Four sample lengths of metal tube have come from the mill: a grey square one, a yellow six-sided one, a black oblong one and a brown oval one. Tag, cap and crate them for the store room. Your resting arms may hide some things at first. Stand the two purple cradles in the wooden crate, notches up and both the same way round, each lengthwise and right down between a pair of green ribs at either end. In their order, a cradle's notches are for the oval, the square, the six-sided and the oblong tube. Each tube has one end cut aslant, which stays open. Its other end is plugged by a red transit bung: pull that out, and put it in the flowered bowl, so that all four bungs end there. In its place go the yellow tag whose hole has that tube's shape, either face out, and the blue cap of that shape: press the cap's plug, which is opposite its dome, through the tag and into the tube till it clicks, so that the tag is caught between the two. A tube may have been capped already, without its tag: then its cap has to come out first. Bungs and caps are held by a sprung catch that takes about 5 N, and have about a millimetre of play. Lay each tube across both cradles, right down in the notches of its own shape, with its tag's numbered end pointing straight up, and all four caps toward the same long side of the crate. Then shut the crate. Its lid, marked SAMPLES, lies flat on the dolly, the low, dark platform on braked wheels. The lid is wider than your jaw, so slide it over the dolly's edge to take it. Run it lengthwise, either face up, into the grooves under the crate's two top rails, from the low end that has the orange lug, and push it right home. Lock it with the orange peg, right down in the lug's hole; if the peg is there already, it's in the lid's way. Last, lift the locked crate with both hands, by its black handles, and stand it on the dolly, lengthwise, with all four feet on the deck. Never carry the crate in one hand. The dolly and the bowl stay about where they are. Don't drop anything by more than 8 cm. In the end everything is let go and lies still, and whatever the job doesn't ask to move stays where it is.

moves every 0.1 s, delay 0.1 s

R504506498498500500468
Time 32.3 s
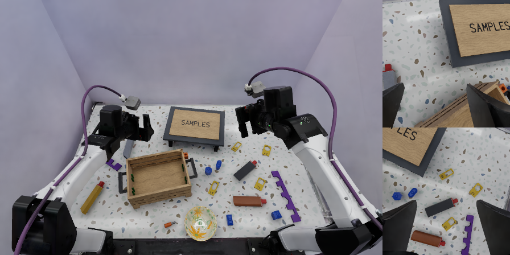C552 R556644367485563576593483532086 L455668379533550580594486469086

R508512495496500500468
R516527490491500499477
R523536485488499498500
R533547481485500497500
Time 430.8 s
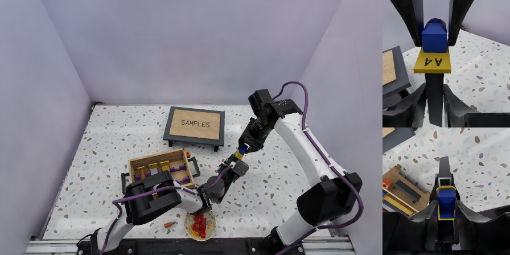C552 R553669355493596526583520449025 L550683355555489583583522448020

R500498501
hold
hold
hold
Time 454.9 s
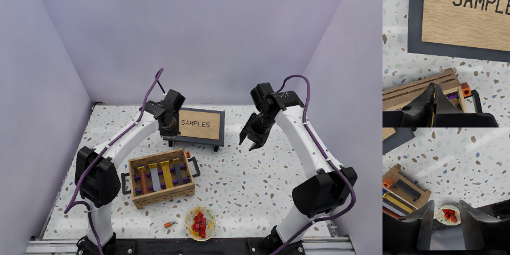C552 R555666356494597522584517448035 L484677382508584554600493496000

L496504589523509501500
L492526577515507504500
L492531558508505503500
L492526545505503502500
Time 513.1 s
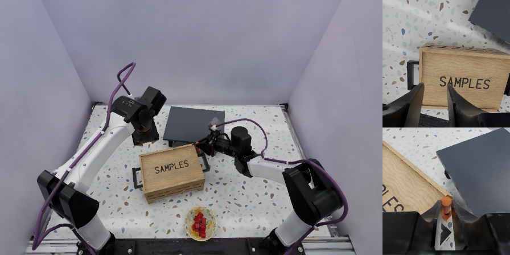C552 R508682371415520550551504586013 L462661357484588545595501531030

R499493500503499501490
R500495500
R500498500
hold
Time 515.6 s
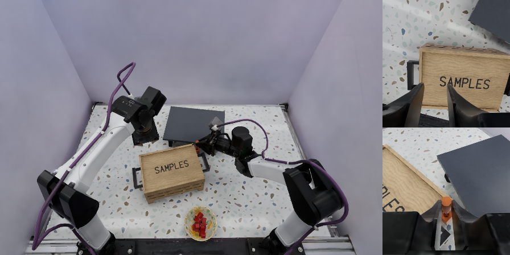C552 R508680371415517549550502586013 L462661357484588545595501531030

R500503499
R500502500
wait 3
R499501500
R499502500
R499504500
R499505501499500500490
R499507501
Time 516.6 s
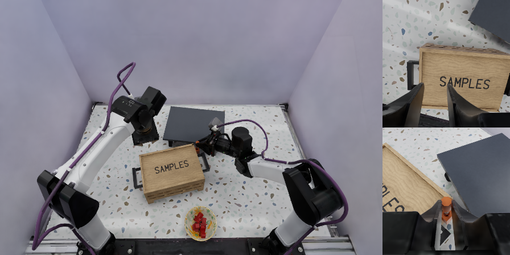C552 R508681371415517549550503586013 L462661357484588545595501531030

R499508500
R499508500499500499490
R499508500
R499509500
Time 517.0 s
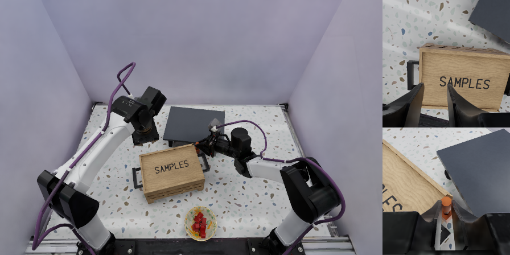C552 R508683371415518549550503586013 L462661357484588545595501531030

R499511501499501499490
R499511501
R500513501498501498490
R501515501497501498490
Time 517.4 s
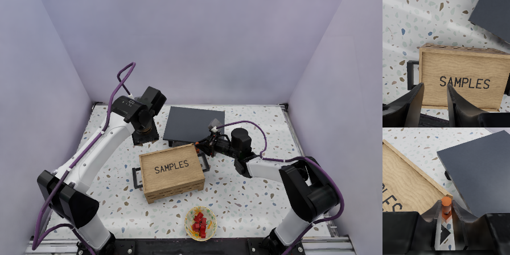C552 R508683371414517549550503587013 L462661357484588545595501531030

R501516500497502497490
R501517500496502497490
R501516500496502497490
R501516500496502497490
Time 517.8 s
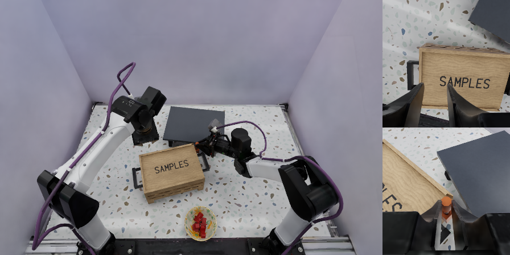C552 R508683371414517548549503587013 L462661357484588545595501531030

R501515500496502497490
R501515500496502497490
R501516500496502497490
R501515500496502497490
R501514500497502497490
R501504500
hold
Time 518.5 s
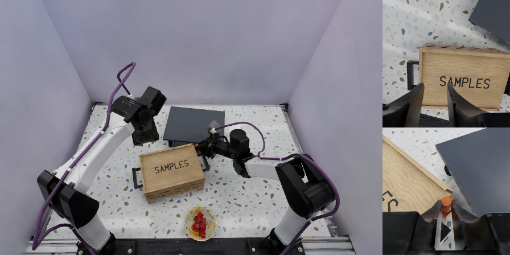C552 R508687372415520548550504587013 L462661357484588545595501531030

hold
R501501499499501500519
R501501499499501500519
R501501499499501500517
R498495499
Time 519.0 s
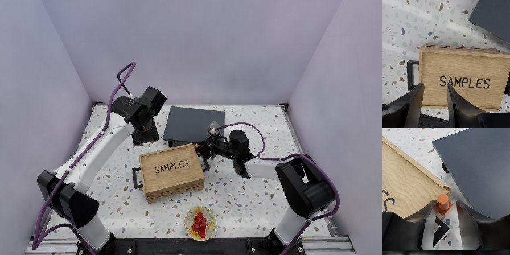C552 R509688372416522551553504585030 L462661357484588545595501531030

R498495497
R498495497
R498496498
R499495497 L501500503503500499500
R501494497 L502501505506500498500
R504492495500498501500 L503499511515499496500
R506490494 L503496515523499494500
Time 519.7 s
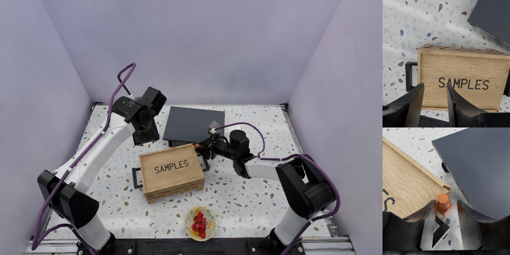C552 R509688372417522550553504585031 L463662358484587546595500531030

R510489493498502500500 L499488515532497491500
R512488494497505499500 L499481516539497489500
R516490496493514497500 L495485508540497489500
R520495500491522495500 L493489502538497490500
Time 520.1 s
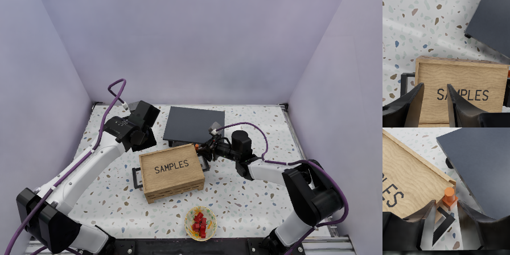C552 R511686368417525550553506584031 L460665358488576564594488532030

R524504499486531492500 L488496495536497492500
R524510496484536491500 L486498491535496494500
R523513492482538490500 L482508482531497496500
R524512490482539490500 L479515476528498497500
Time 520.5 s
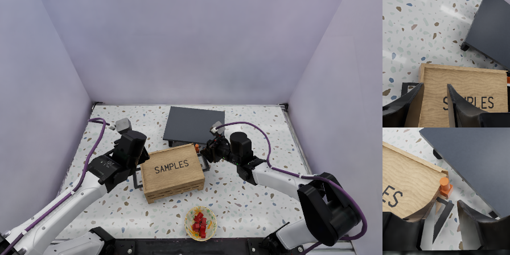C552 R516686366433537565572509569031 L455670352490555583592474529030

R520506491485537491500 L480523475522499498500
R515494494488535493500 L483527476517500499500
R508484500494529496500 L491523484511501500500
R505480502497525498500 L495521488506501501500
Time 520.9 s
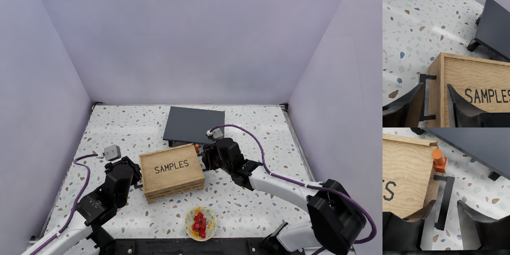C552 R519690359459556572589508544031 L448680341490540591592468524030

R503481504499519500500 L498511495504501501500
R501483506500514501500 L500506499503501501500
R500486508502510502500 L501502501
R499488509503507502500 L502500501
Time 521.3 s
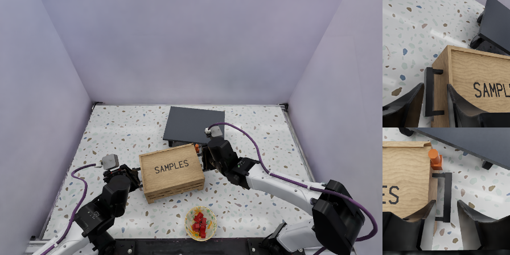C552 R519687358471559575595506531031 L447684339491536593592467522030

R498489509503505502500
R496488509503504503500
R496488510503504503500
R495487510503504503500
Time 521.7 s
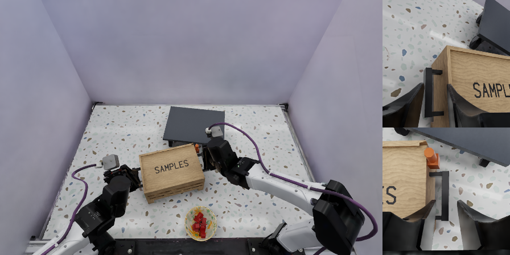C552 R520687357474560576596506529031 L447684339491535593592467521030

R495489509503503503500
R497494506502502502500
R499501502
R499501502
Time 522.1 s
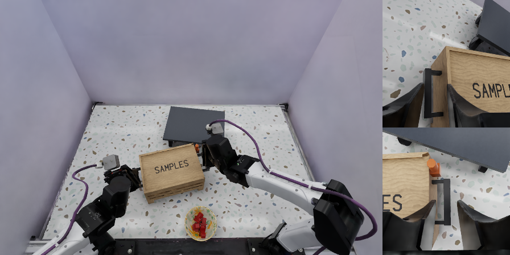C552 R519684359475557578596507526031 L447684339491534594592467521030

R498500501
R498499501
R499499501
hold
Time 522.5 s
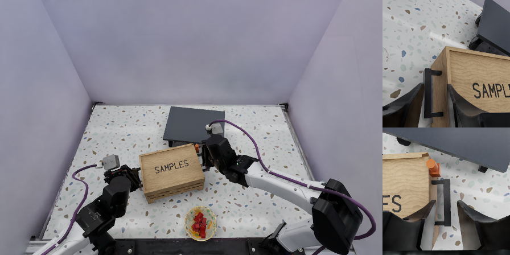C552 R519685360475557578596507526031 L447684339491534594592467521030

hold
hold
hold
hold
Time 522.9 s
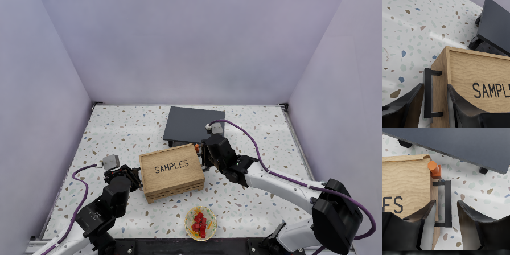C552 R518684360475557578596508526031 L447684339491534594592467521030

hold
hold
hold
R501502499
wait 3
R500503499 L500502500
R500504499 L500504500498500501500
R500509499498500498500 L500508500497500502500
R500512499497500498500 L500511500496500503500
R500517499496500496500 L500516500494500505500
R500521499496500496500 L500520500492500506500
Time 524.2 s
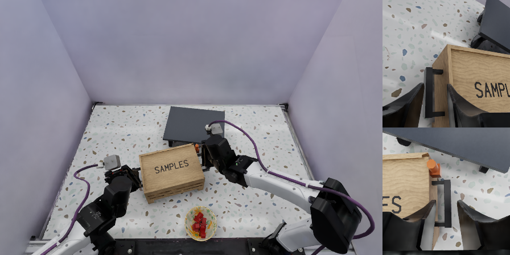C552 R519686360475558578596507526031 L447686339491536593593469521030

R500521499496500496500 L500520500492500506500
R500520500496500496500 L500518501492500506500
R499517500496500496500 L500514501494500505500
R499511500498500497500 L500509501496500503500
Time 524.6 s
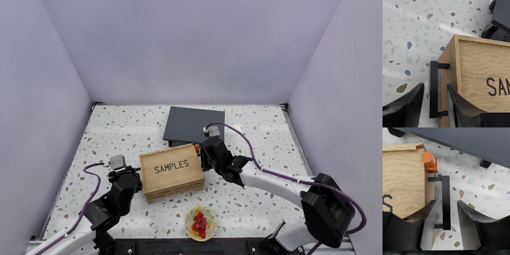C552 R519692360478562575597504525031 L447692339488543589595477524030

R499508500498500498500 L500506501497500502500
R499506500 L501505501497500502500
R499508500498500498500 L501506502497500502500
R499508500 L501504502497500502500
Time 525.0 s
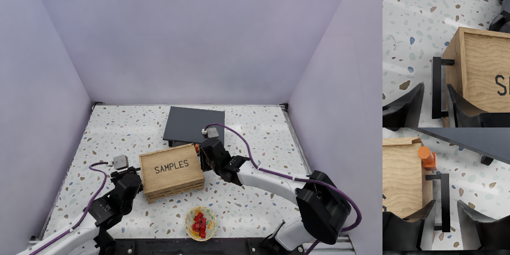C552 R519695360479564574597503525031 L447695339487547587595482524030

R499508500 L501503502
R499506500499500498500 L503503502498500501500
R499504500 L504502502
R499503500 L504501502
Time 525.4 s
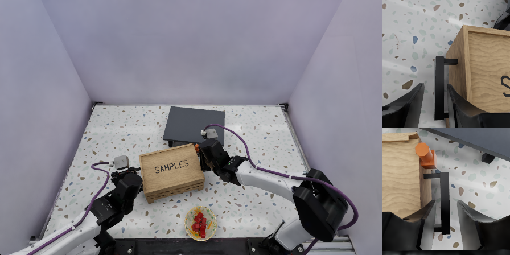C552 R519696360480565573597502525031 L446696339484548586595485526030

R499503500 L506500502
R498503500 L507499502499502498500
R498502500 L507499502499502497500
R498502500 L507498502499502497500
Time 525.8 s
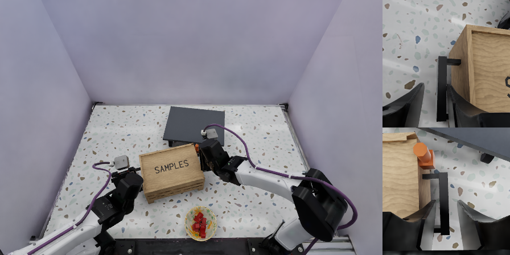C552 R519697360481565573597501524031 L445697339482548586595487527030

R497500499 L506496502500502497500
R496500499 L506495502501502497500
R496500499 L506495502501502497500
R496500499 L506496502501502497500
R497499499499499501469 L505497502500502497471
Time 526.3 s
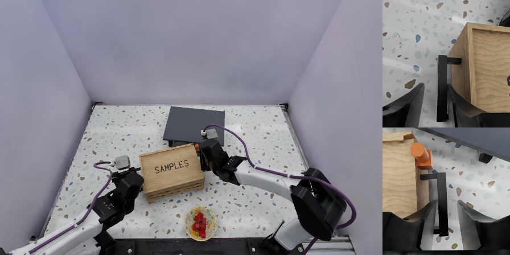C552 R520697360482565574597500524031 L445698339482549585596488527030

R497499499499499501469 L506497502500502497471
R498498500500499501481 L502496502501500499482
R501497501500501501489 L498497501501498500487
R501497501500501501489 L498497502501498500487
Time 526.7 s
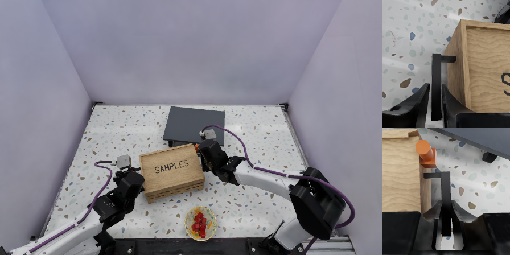C552 R518698360481566573597500526012 L447698339486551585596486524015

R501497501500501501489 L498497502501498500487
R501496501 L498496501
R501495501 L498495501
R501492501 L499492501
R501489501 L499489501
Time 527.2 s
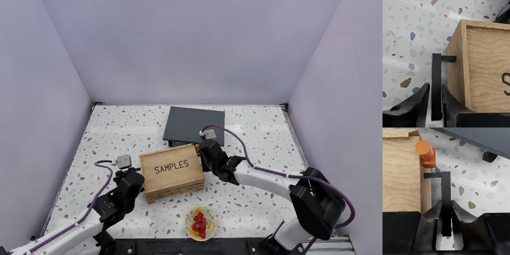C552 R518698359480566572597500526012 L447698339486551585596487524015

R501483502 L499483502
R501476502 L498477503503498499490
R501467503502501502490 L498467504504498499490
R500458505504501502490 L498458505506497498490
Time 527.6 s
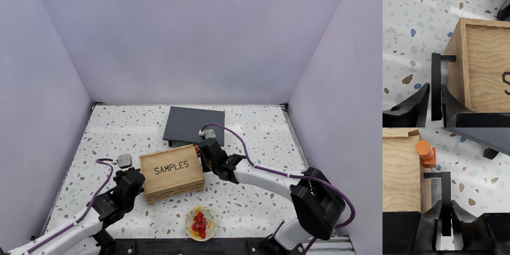C552 R519698358481569569596500527012 L447698337486555582597489523015

R501447507506502503490 L497448507508497498490
R501437509508502503490 L497439510510496497490
R502429511510502503490 L498433512512496496490
R503426511511502503490 L499430513512496496490
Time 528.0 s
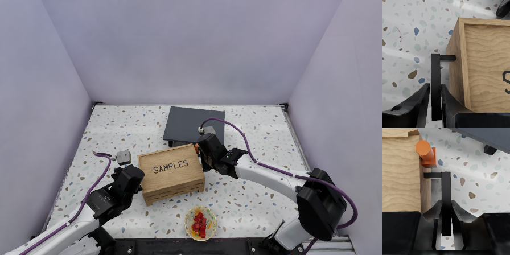C552 R518692356481573565596501527012 L447691336486559580597492523014

R503429511511502504490 L499432512513496496490
R503432511511502504490 L499435512513496496490
R503438511511502504490 L499442512513496496490
R504444511511502504490 L499447513512496496490
